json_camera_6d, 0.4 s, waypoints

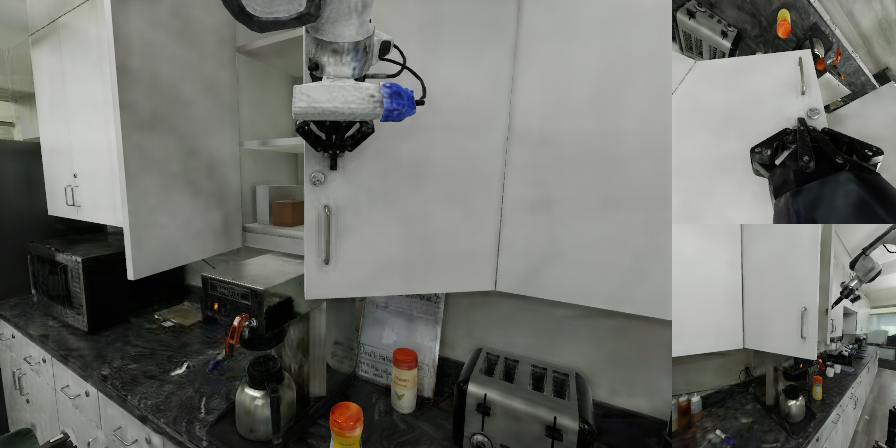R -5 -110 584, -4 64 77, -100 0 -5, 0. Camera 688, 1 -99 -14
{"arm": {"position": [-0.005, -0.110, 0.584], "rotation": [0.035, 0.770, -0.637, -0.999, 0.003, -0.053], "gripper": 0.000}}

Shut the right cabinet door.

{"arm": {"position": [-0.019, -0.121, 0.665], "rotation": [-0.028, 0.755, -0.656, -1.000, -0.013, 0.028], "gripper": 0.000}}
